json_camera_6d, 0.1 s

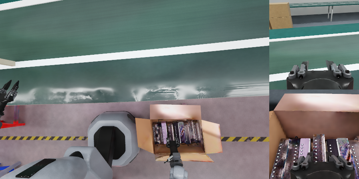R 263 309 1083, 5 -63 77, 98 -13 -16, 34. L -680 -42 840, 16 -88 45, 98 9 -17, 48. Camera 954, -17 -1 -99
{"right": {"position": [0.263, 0.309, 1.083], "rotation": [-0.200, -0.764, -0.613, 0.979, -0.125, -0.162], "gripper": 0.034}, "left": {"position": [-0.680, -0.042, 0.840], "rotation": [-0.112, -0.472, -0.875, 0.981, 0.090, -0.174], "gripper": 0.048}}

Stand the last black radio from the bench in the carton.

{"right": {"position": [0.267, 0.307, 1.093], "rotation": [-0.206, -0.764, -0.612, 0.977, -0.131, -0.166], "gripper": 0.000}, "left": {"position": [-0.680, -0.042, 0.839], "rotation": [-0.112, -0.471, -0.875, 0.980, 0.092, -0.175], "gripper": 0.049}}
